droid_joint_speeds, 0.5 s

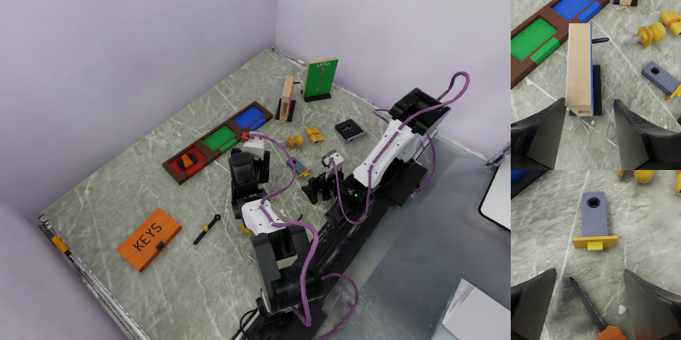R joints 84 105 44 -42 69 104, 169 -87 30, 92 -17 -35, -19 -98 -3, 78. L joints -31 83 39 21 22 9, 319 43 133, 54 -76 -36, -81 -58 1, 55. Camera -47 446 939, 36 -41 -84, -75 -67 0

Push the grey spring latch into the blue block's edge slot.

[0.01, 0.02, -0.02, -0.02, 0.03, 0.07, 0.13, 0.00, 0.01, -0.01, 0.00, 0.00, 0.00, 0.39]
